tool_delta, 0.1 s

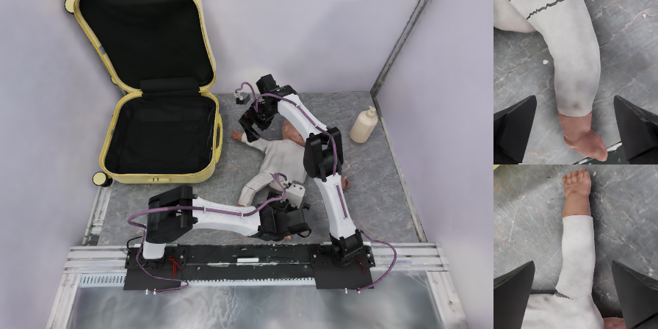R 17 854 647, -55 83 14, 46 15 88, 87. L 123 872 318, 34 65 69, 91 -4 -41, 82. Camera 937, -1 86 50, 100 1 0

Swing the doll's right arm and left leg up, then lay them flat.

R513509526496503498501 L484501512501502499501
